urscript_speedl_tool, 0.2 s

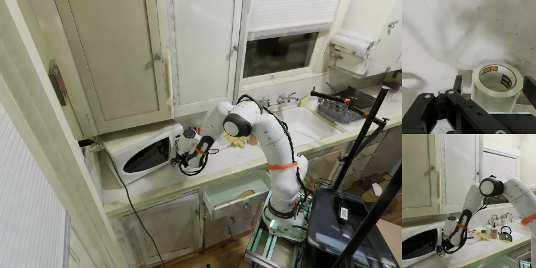R -151 1068 1095, -26 92 29, -72 1 -70, 75. Camera 1095, 0 60 80, 100 0 0

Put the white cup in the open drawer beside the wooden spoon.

speedl(in_tool([-0.001, -0.001, -0.003, 0.00, 0.00, 0.00]), a=5)
rq_move(41)
